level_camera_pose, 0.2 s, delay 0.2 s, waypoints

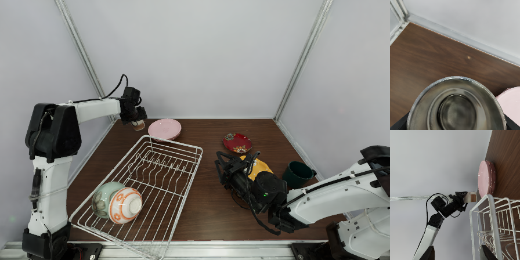R 86 403 329, -52 -2 85, -4 100 0, 44. L -337 461 669, -24 71 67, 91 -7 40, 76. Camera 582, 0 63 77, 100 0 0
R521601332448498585496600500044 L416615417476571567591493540076

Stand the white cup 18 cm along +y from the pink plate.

R524605330452501588500600499044 L411617419476573564593499536036
